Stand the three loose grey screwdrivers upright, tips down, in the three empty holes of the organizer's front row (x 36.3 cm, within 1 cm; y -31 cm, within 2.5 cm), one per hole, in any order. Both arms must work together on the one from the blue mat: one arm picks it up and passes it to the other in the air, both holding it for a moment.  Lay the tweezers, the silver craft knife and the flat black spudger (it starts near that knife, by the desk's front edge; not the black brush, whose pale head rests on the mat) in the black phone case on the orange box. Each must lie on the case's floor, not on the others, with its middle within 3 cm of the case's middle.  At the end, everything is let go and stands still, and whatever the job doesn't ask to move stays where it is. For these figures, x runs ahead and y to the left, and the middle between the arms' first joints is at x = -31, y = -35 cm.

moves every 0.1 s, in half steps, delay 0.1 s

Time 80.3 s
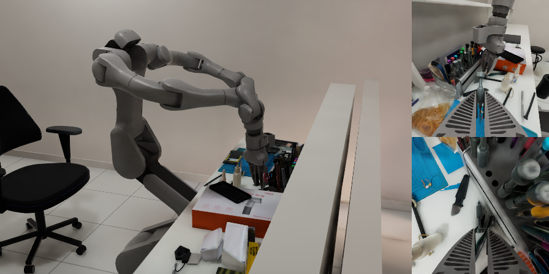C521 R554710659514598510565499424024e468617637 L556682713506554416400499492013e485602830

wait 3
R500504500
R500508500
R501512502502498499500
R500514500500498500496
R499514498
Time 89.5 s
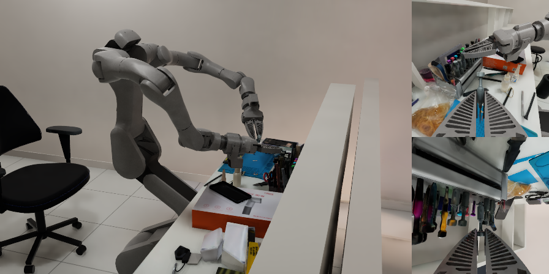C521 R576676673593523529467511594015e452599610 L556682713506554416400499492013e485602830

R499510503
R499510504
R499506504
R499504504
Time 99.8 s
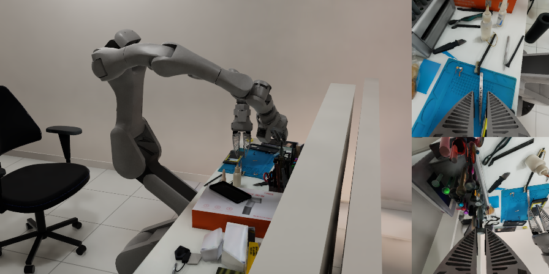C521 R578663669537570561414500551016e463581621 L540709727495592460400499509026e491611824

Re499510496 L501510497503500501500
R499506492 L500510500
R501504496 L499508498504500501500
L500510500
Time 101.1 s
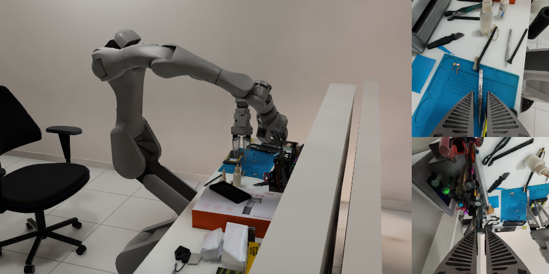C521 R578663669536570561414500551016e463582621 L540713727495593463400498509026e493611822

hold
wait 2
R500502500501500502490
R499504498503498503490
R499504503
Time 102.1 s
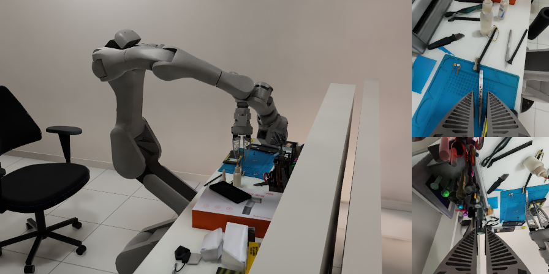C521 R578665669535570562414498551016e464585621 L540713727495593463400498509026e493611822

R501508504
R501510502
R501510502
R503512501
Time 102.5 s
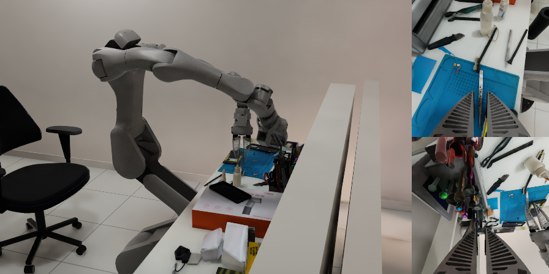C521 R578666669535570563414498550016e464586621 L540713727495593463400498509026e493611822

R503510501
R501510502
R501512502
R501512502
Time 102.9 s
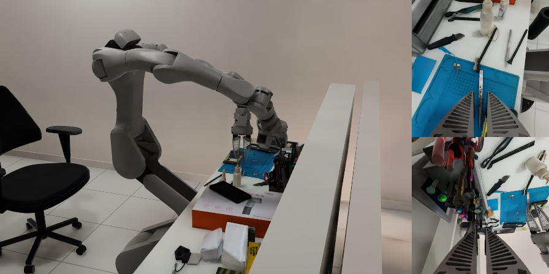C521 R578669669535570563414498551016e464587622 L540713727495593463400498509026e493611822

R501512502
R502512499
R502512499
R500512500
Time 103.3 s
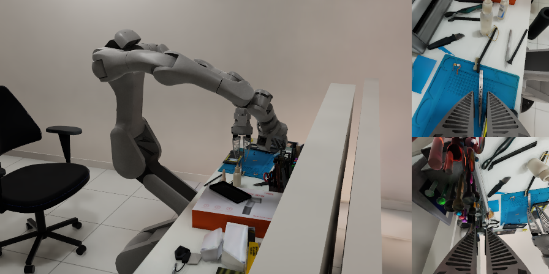C521 R578671669535570562414498551016e464589622 L540713727495593463400498509026e493611822

R499512503
R501512502
R500512500
R500512500
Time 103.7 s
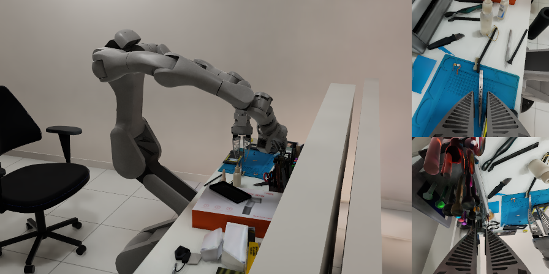C521 R578673669535570563414498551016e465591622 L540713727495593463400498509026e493611822

R501512502
R501512502
R500512500
R500512500
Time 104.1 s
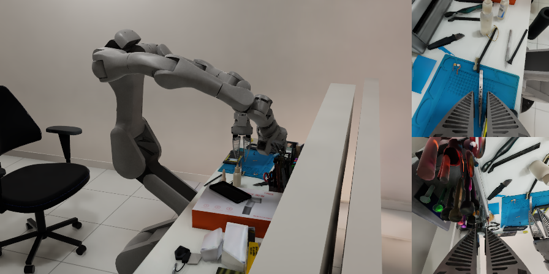C521 R578675669535570563414498551016e465592623 L540713727495593463400498509026e493611822

R501512502
R501512502
R500510500
R500510500
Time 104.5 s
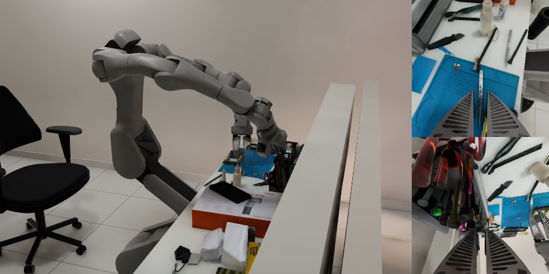C521 R578678669535570563414498551016e465594623 L540713727495593463400498509026e493611822

R503508501500500500514e498516501
R503504501500500500509e500514500
R499504496501502502508
R499502496
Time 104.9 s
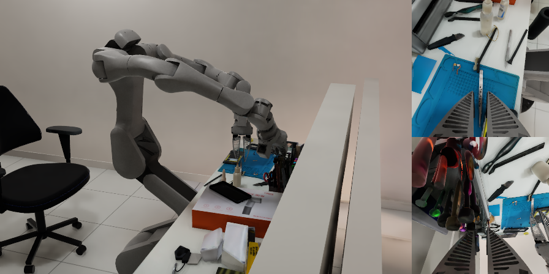C521 R578678669535570563414498551023e465596623 L540713727495593463400498509026e493611822

hold
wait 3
L500504500502502499495
L498510501502502499495
L498512501
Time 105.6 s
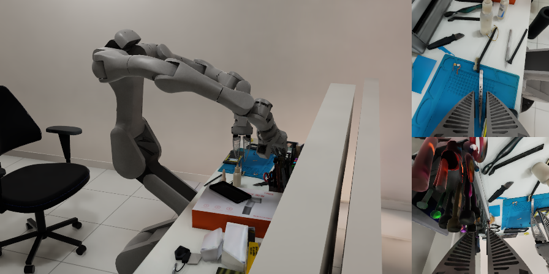C521 R578678669535570562414498551023e465596623 L540713727495593463401498510021e493611821

L500510500
L501514502502502499500
L499516503
L498514501
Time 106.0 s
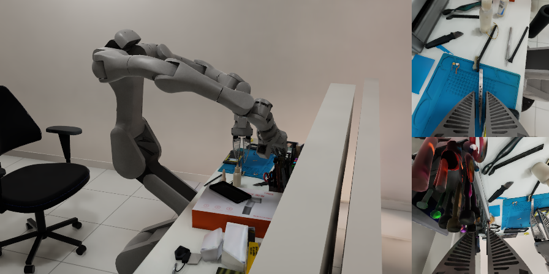C521 R578678669535570562414498551023e465596623 L540715727494593464401498511021e494612821

L500512500
L498514501
L498514501e503496497
L499512503e506494498
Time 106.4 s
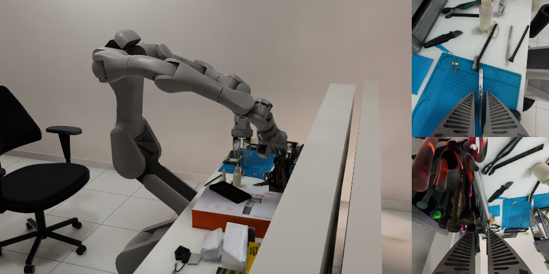C521 R578678669535570562414498551023e465596623 L539718727494593464401498511021e494612821

L504500501
hold
hold
hold
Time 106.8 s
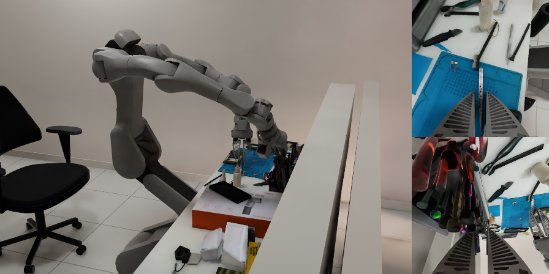C521 R578678669535570562414498551023e465596623 L540718728495593464401498511021e494611821

hold
hold
hold
L500502500
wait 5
L500504500
L500508500
L500506500500502500495
L498504501500502500495
L500502500500500500494
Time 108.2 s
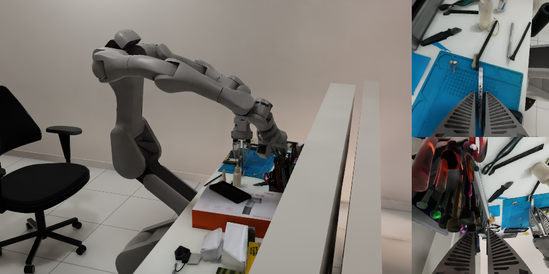C521 R578678669535570562414498551023e465596623 L540719727494593464401498511016e494612820

L501500502500500500494
L501500502500500500495
L501500502500500500495
L501500502500500500495
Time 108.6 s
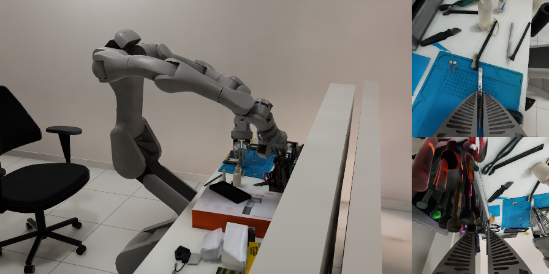C521 R578678669535570562414498551023e465596623 L540719727494593464401498511008e494612820

L501500502500500500495
L501500502500500500495
L500500500500500500495
L500500500500500500507
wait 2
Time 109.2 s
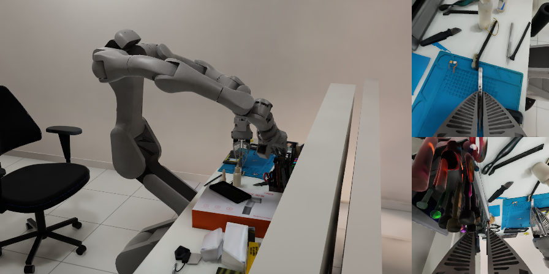C521 R578678669535570562414498551023e465595623 L540719727494593464401498511008e494611821

hold
R491476486 L499470498496496501500
R483452470 L501438496492492503500
R482448455501510502500 L496432484491488503500
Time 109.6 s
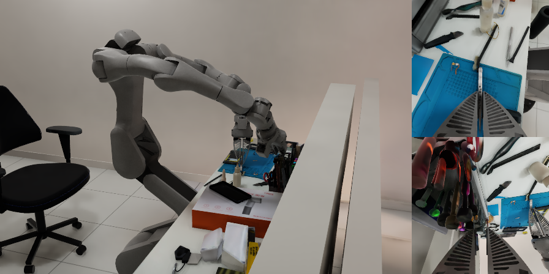C521 R576674668535569563414497551023e463592620 L540712726495592461400498509008e493610822

R481456452503518503500 L494440472489484506500
R481458454506522504500 L492444467487482507500
R490472467503514503500 L493468479492490503500
R489478464503514503500 L489476470495492504500
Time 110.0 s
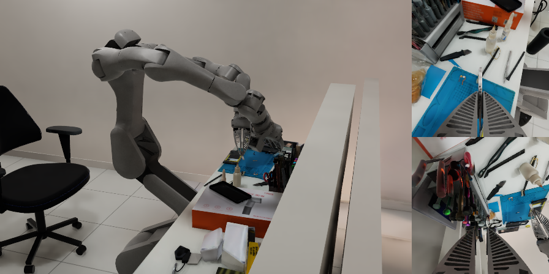C521 R573667660539569561420493560023e456583613 L540701721497588453400496499008e492609823

R482482451506520506500 L489464453494488506500e512526481
R477480440506522506500 L491456439492488507500e517528475
R485484459503514503500 L487476458496494506500
R485486459505516502500 L491474457498494505500
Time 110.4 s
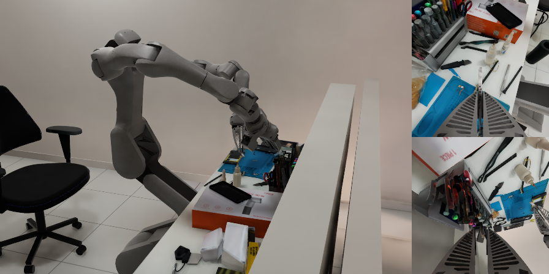C521 R569664652544568558428488568024e450579608 L538694712497586450401492492008e495612820

R481488447506520504500e458496471 L492468441499492504500
R475488437506522506500e452498468 L488462430498492505500
R484490457503516503500 L489474451
R483490453503518503500 L493480462499498504500e528468477
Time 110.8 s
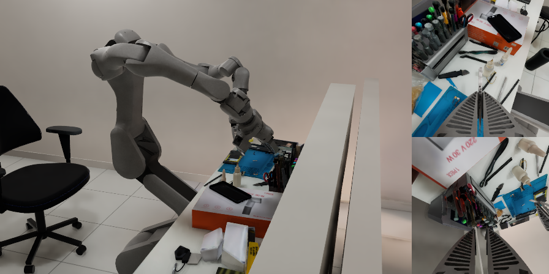C521 R565663642549568555438483577024e442578603 L537689701497586448401489487008e500613813

R477490440506522506500 L493484462e535442475
R475490435506522506500 L514470463501496497500
R475490435506524504500 L512466449502494499500
R473490431508526504500 L495472438506496504500e547436441
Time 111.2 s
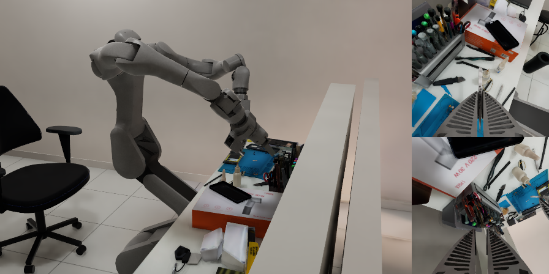C521 R560661631554567550451477584024e435576600 L533687693494586450402484485008e506606806

R473490437508524504500 L506464440504496501500
R477490440506522504500 L508460433504496499500
R477490440506522506500 L492474431506496504500
R473490437506524506500 L495470425507496502500
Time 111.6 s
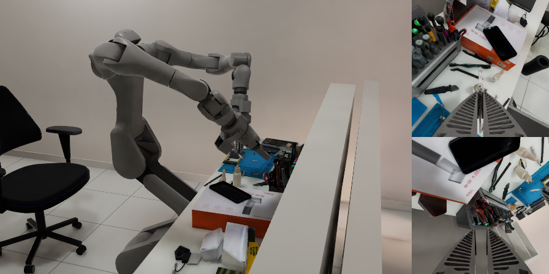C521 R555660618559567544467471590024e426576597 L532683681492588454404481480008e513597794

R483494457503516503500e469512490 L495480451
R483492459503514503500e471514491 L493482450504498501500
R475498447506520504500 L485488440508496504500e511456424
R471498438506524506500 L483486428507496502500e508446410
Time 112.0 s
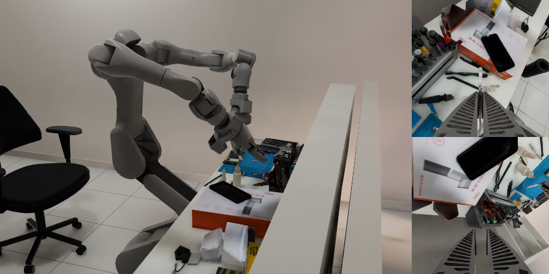C521 R551659608563568538479467592024e421577595 L529682670491591459405480477008e516591780

R481496460503514503500 L498478446
R483494459503514503500 L494482447504496499500
R478492444506520504500 L484494438509494501500e492456418
R473492435506524504500 L481490424506494500500e485448405
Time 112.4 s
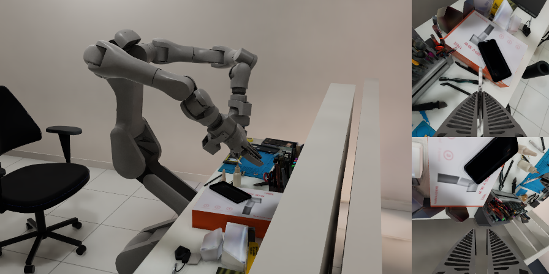C521 R547658599565568533492463593024e416578594 L527681659492592462406480472008e516584766

R483494457503516503500 L493482445
R486492467503512503500 L492490448502494495500
R483492459504516505500 L485502440505488496500
R479492452506518504500 L477500425505488496500e466468410
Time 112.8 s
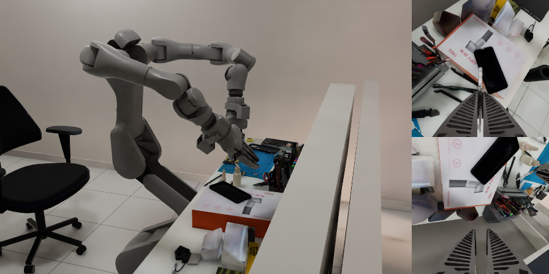C521 R543657591566570528504460592024e412578594 L525679647496593464408483466008e513577752

R486494467503512501500 L484498450503494497500e471466436
R494500483 L491496446502490493500
L484508438504484492500
L477514430503482490500
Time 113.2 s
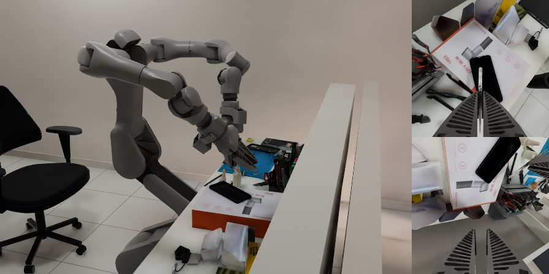C521 R541656587567570525508459591024e410579594 L523681636502594467411487457008e508575739

L484510455502490493500
L483522466502486493500
L488532466500480489500
L481532464501482491500
